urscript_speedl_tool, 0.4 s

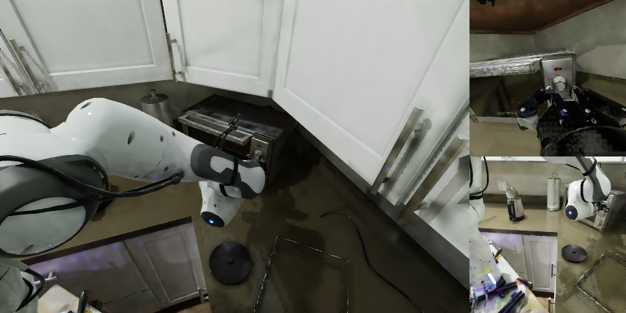R 82 516 666, 41 8 91, 90 13 -42, 33. Camera 726, 0 61 79, 100 0 0

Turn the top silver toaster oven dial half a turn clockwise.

speedl(in_tool([0.000, 0.001, 0.000, 0.02, -0.01, 0.80]), a=5)
rq_move(254)
